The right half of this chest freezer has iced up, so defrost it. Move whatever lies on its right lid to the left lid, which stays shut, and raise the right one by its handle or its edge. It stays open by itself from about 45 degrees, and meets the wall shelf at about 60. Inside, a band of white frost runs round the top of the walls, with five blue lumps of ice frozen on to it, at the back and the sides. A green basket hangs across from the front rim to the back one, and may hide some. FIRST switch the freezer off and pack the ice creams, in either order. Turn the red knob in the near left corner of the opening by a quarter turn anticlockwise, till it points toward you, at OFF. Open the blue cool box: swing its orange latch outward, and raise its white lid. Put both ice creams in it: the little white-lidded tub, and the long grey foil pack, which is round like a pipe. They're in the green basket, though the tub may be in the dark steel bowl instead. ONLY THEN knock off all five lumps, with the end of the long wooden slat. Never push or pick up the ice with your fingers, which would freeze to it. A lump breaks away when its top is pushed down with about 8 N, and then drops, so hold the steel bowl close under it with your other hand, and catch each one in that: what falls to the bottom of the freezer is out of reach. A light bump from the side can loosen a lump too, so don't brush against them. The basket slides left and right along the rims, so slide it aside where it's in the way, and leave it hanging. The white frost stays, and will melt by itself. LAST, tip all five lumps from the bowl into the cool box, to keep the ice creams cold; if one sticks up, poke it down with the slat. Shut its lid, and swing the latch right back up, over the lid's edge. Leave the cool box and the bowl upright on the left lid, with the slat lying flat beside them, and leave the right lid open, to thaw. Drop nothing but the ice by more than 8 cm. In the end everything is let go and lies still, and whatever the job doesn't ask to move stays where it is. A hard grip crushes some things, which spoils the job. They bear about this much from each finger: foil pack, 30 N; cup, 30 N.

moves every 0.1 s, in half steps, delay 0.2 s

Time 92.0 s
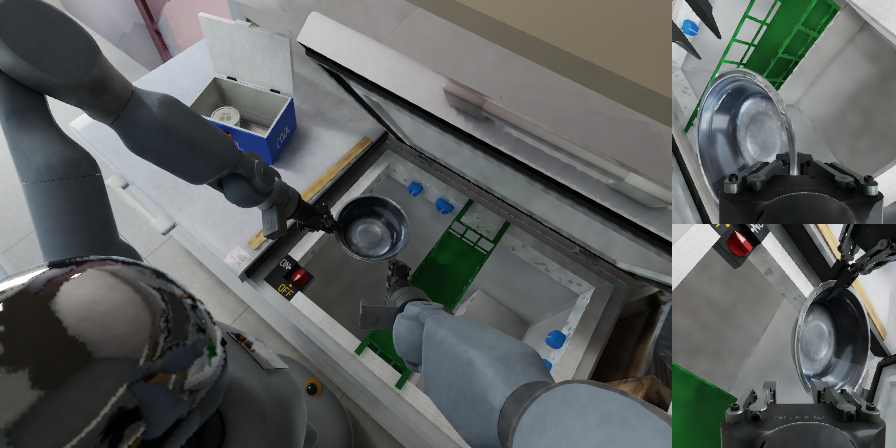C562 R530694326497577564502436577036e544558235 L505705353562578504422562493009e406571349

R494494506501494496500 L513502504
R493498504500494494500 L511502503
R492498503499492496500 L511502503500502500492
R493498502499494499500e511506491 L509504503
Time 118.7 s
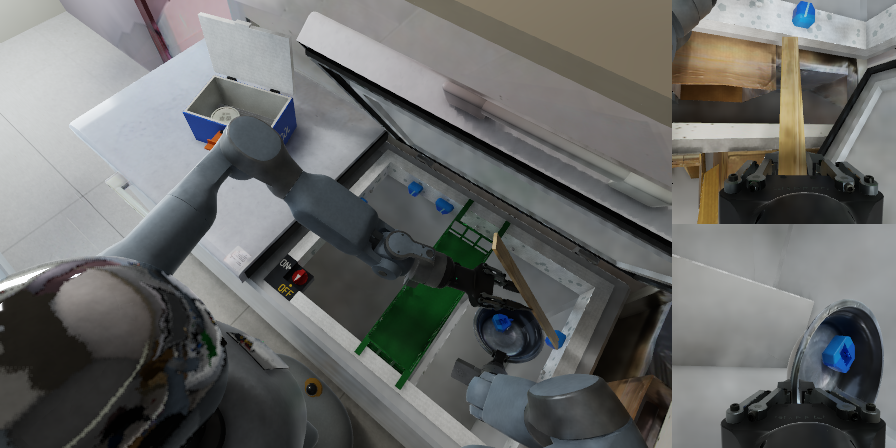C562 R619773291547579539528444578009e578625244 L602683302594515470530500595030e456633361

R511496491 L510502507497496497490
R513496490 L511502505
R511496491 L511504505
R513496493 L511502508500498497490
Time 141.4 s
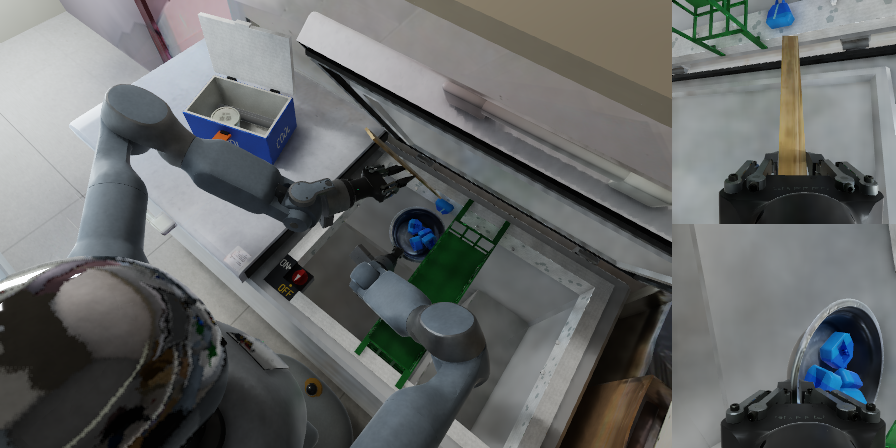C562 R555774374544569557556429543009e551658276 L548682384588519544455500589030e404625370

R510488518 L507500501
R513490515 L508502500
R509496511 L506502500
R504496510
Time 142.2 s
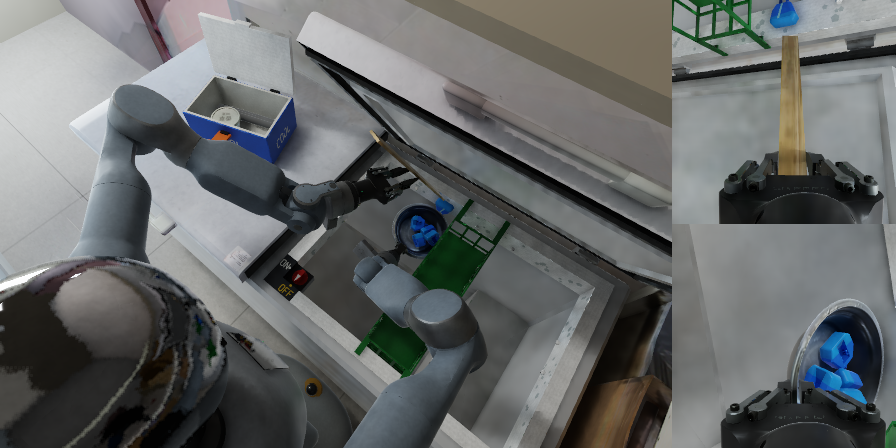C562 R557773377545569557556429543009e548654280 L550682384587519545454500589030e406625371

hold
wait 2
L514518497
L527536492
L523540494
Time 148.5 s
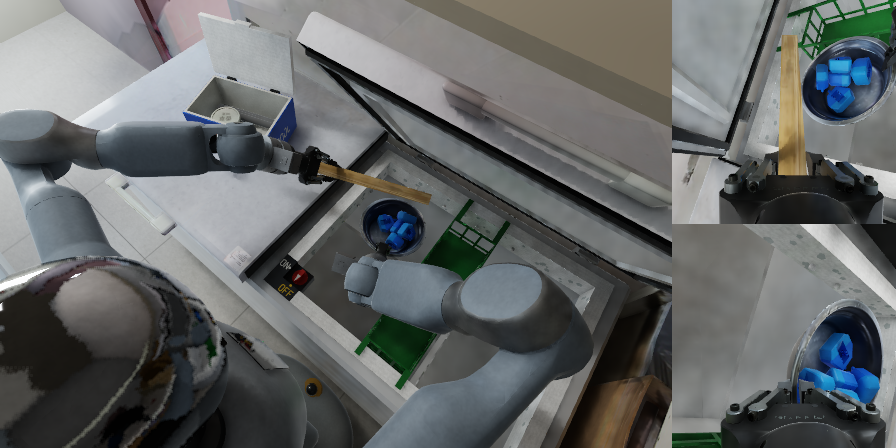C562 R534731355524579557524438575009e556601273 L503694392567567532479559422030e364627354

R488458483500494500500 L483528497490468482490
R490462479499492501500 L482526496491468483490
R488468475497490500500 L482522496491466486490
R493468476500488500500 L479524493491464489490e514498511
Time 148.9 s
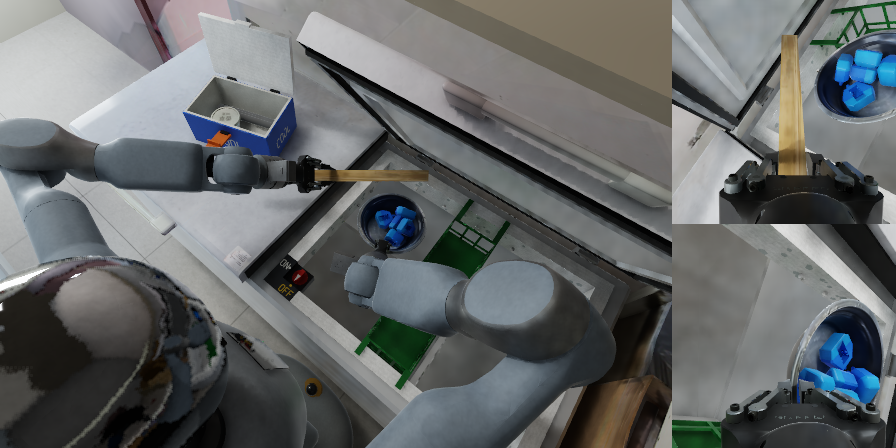C562 R532723352522579558521439576009e554592269 L500699393567559545507555417030e362629353

R490470473499486501500 L480520492490466493490e523494517
R492472470497486500500e492456470 L476518491487466496490
R491472475499486501500 L476512499486466497490
R494478475499486501500 L476512496483466497490
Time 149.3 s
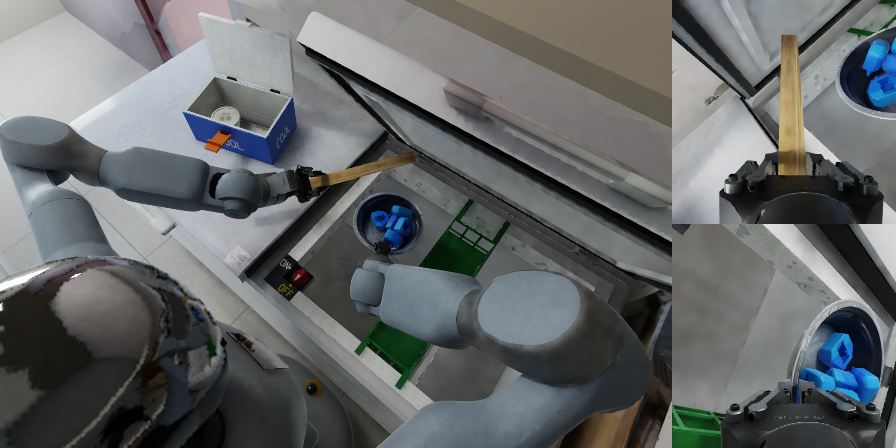C562 R530716348516579560514439578009e554584263 L494703394556560557533547418030e365629355

R494480475500486500500 L477506503483466495490
R494482475499486499500 L479506505483468495490e520488514
R494482475497486500500 L478504509481470490490e510486507
R494482477499486501500e518488459 L479500516480470486490
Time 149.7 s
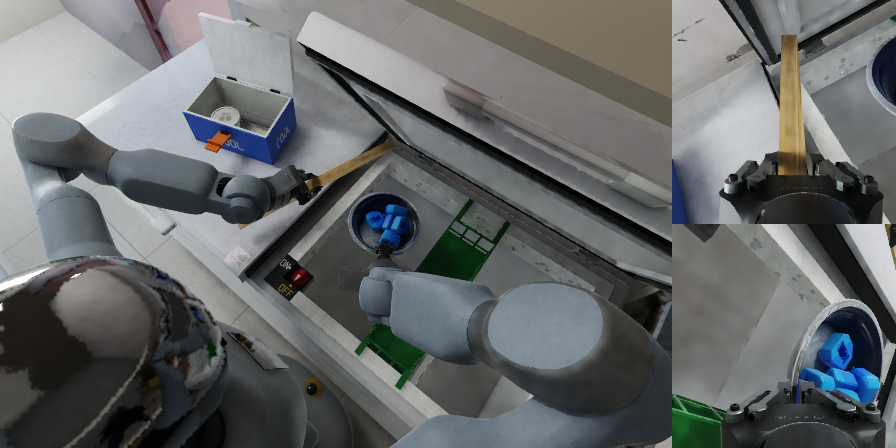C562 R529711344510579561505438579009e554578257 L489706394543567561554535424030e368630357

R495482479499486501500e523494456 L476502519481474482490
R493486479499488501500 L483498517487480482490
R494488486500492500500 L483502512488484486490
R497492486499494501500 L487504507490490487490
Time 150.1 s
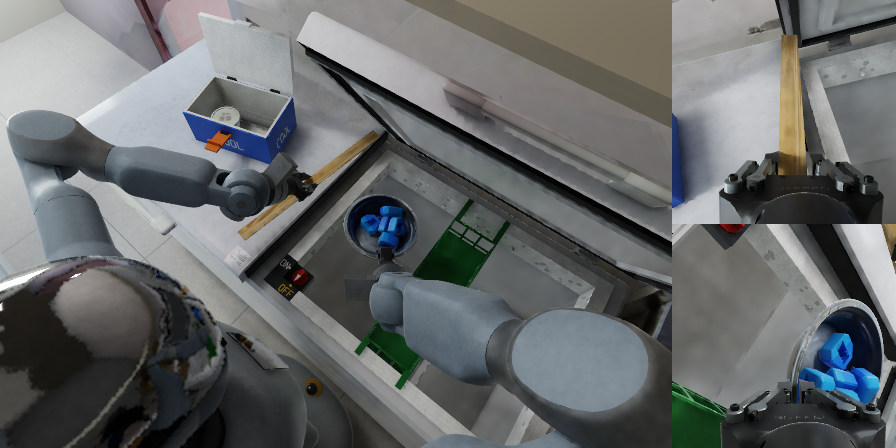C562 R528707340503579561496439579009e555575251 L484706396540570560571518432030e366628356

R496494487499494501500e515502476 L486502509490492487490
R497492489499494501500e517504474 L486502509490492487490
R494494489499494501500 L487500510491492486490
R494494489500494500500 L487502507493492487490
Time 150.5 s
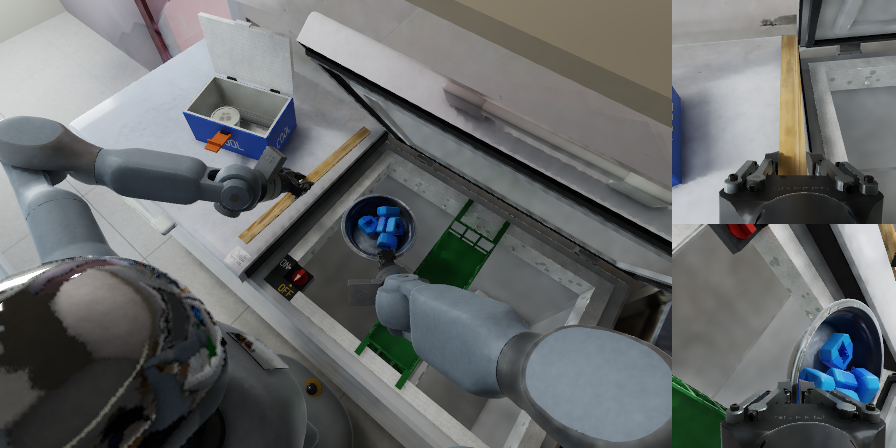C562 R528706339500579561493439579009e556573247 L482706397543570557576506435030e362629353

R497498492 L492502506497496494490
R497502494 L497502503
hold
hold
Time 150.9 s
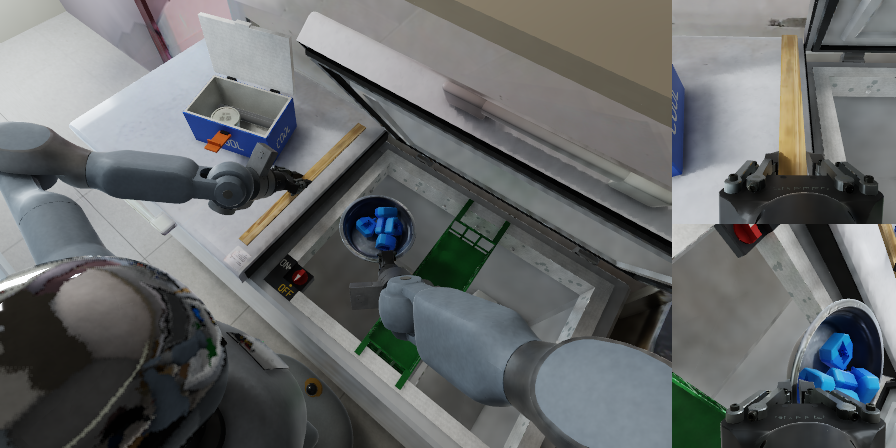C562 R527705338499579561490439579009e557573245 L481706398545570556578500437030e359629350

R497502497
R497502497
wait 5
L500524500
L500548500
L499562496497500503490
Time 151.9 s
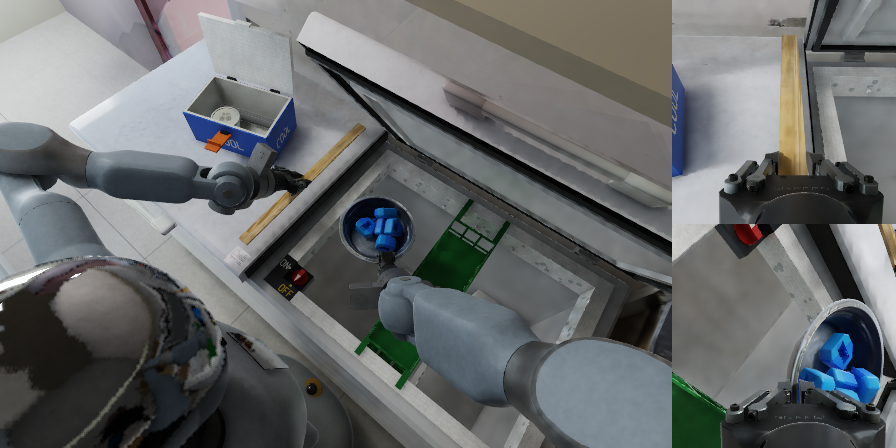C562 R527705337499579561491439579009e557573245 L481707398545569557578500437030e360629351

L497556497
L499544499
L496538499
L499520499499500501523
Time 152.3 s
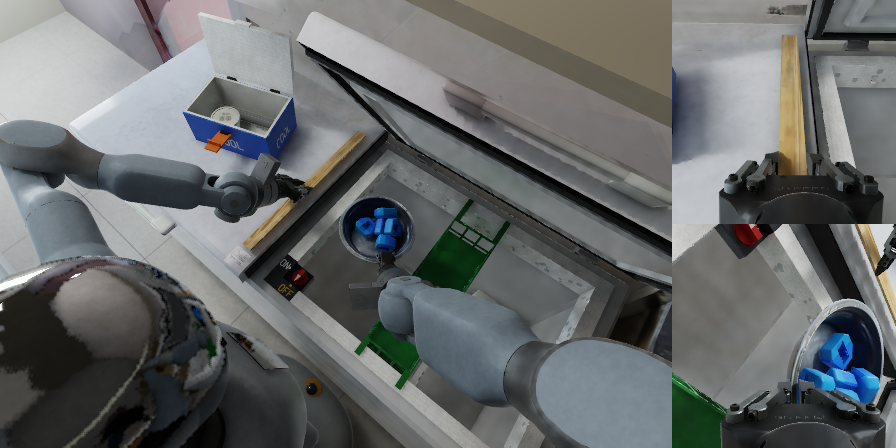C562 R527705337499579561491439579009e557573245 L481718398545570556578501437030e362630353

L499510499499500501523e506492506
L501502499499500501521
L501500499500500500507
hold
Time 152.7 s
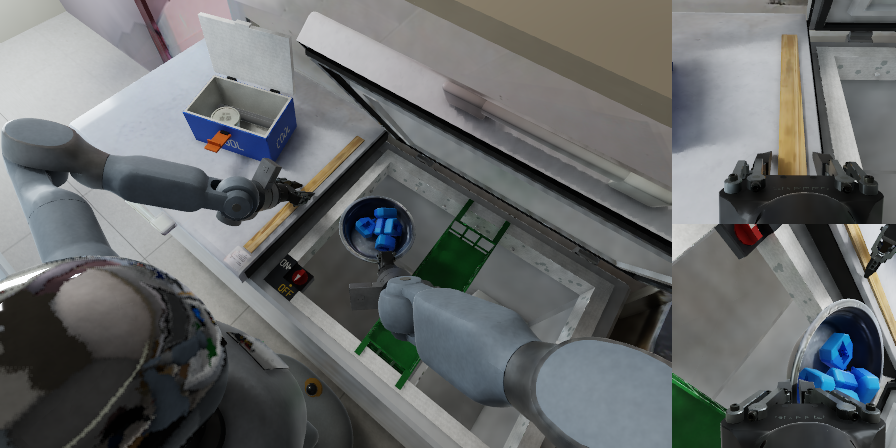C562 R527705337499579561491439579009e557573245 L481720398544571555578501437051e363630354

hold
hold
hold
L499454496
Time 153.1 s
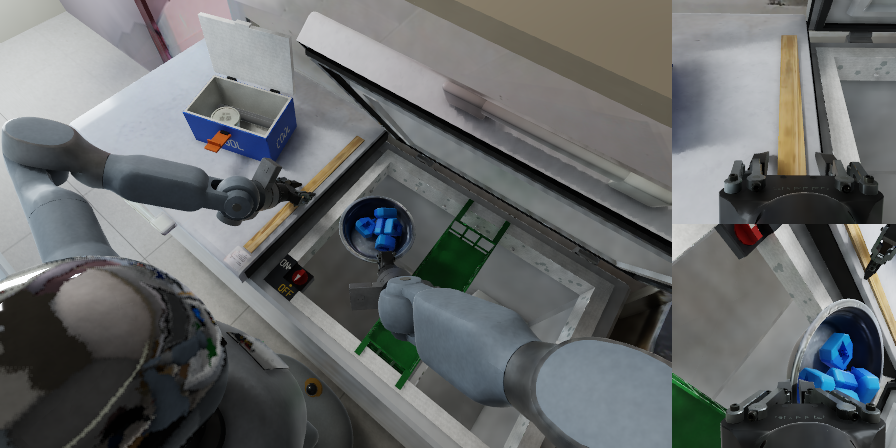C562 R527705337499579561491439579009e557573245 L481720398544570556578501437052e363629353

L496408493
L501376493501502496474
L500380489500502497474
L471394472509514503482
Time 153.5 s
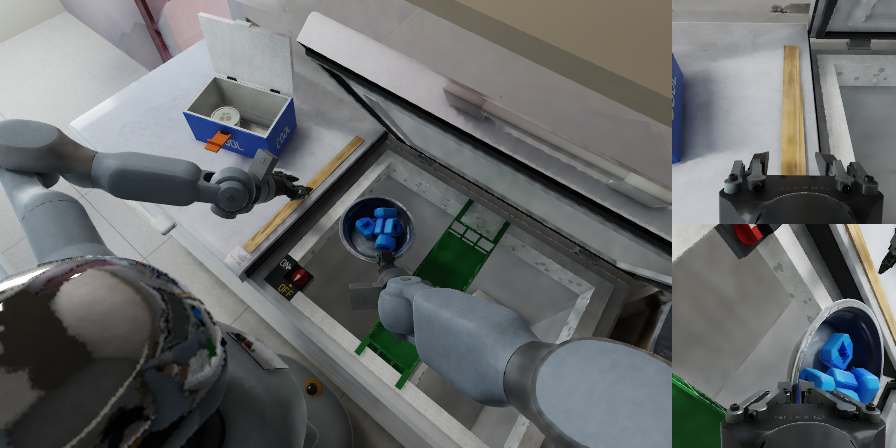C562 R527705337499579561491439579009e557573245 L479707397544572555578501437045e357629348

L445408456519528507495
L431422442517532508500
L435418440517534508500
L465448467511520503500
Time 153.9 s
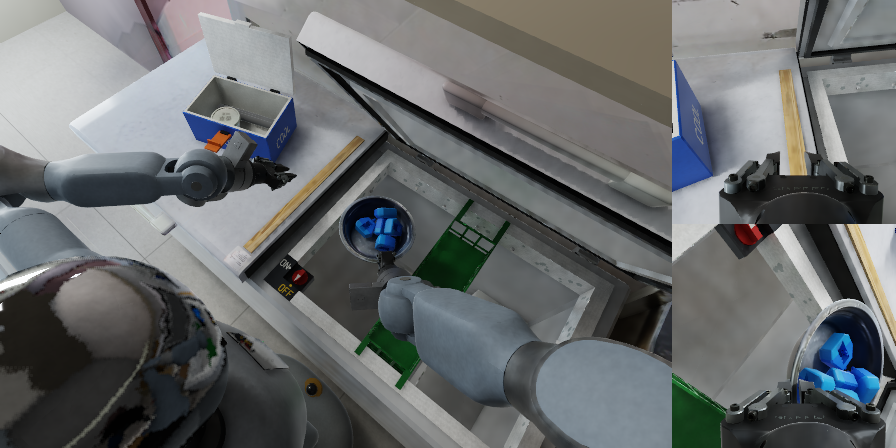C562 R527705337499579561491439579009e557573245 L469689389548569553567510426027e345629334

L486488486503506503500
L500502494
hold
hold
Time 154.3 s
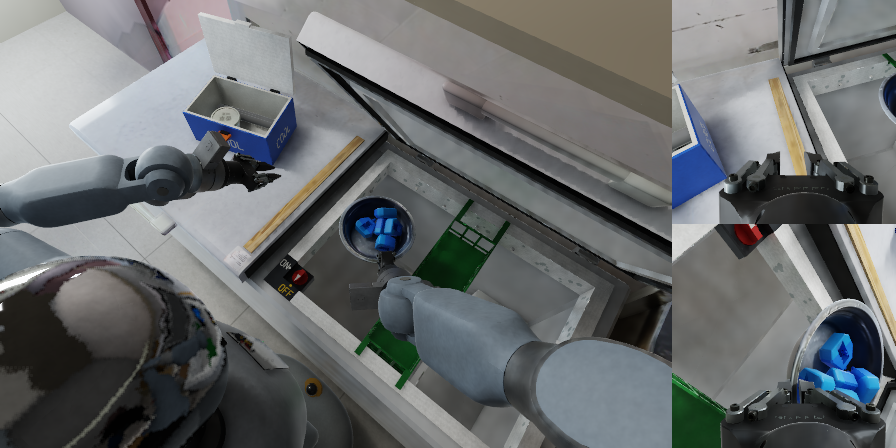C562 R527705337499579561491439579009e557573245 L464682385552567552560514422027e336629321

hold
L511502486498514490500
L524506473497526480500
L519514471496530487500
L519516471499534496500
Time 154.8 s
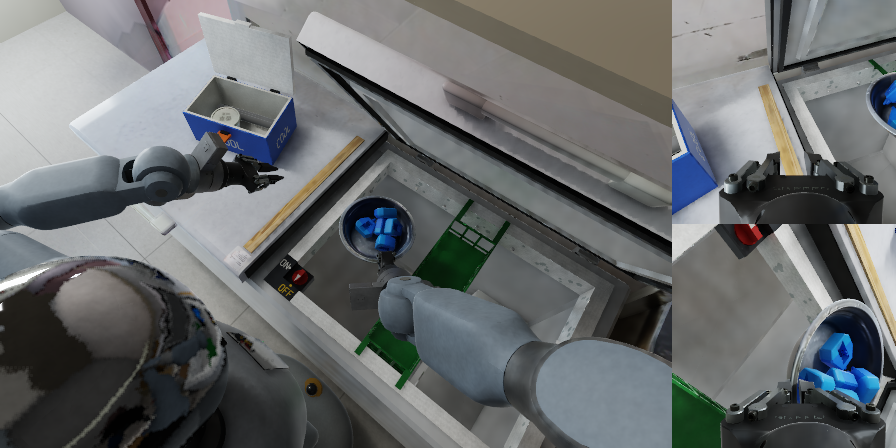C562 R527705337499579561491439579009e557573245 L468681382562563546552510415027e335628319

L521512476506536500500e501484504
L519512477511534503500e504486510
L524510476516532507500
L524510473517532508500
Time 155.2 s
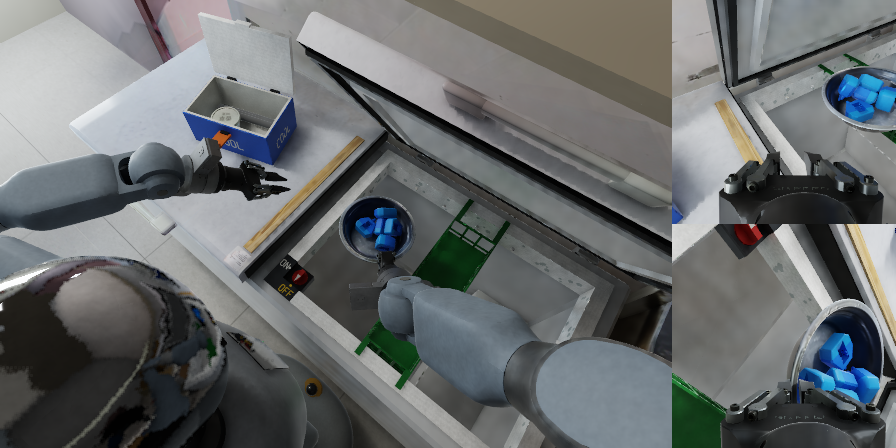C562 R527705337499579561491439579009e557573245 L473684375573561530528513405027e334627317

L525508471517534508500
L525508474517532511500
L525508474516532512500
L526506473514534514500
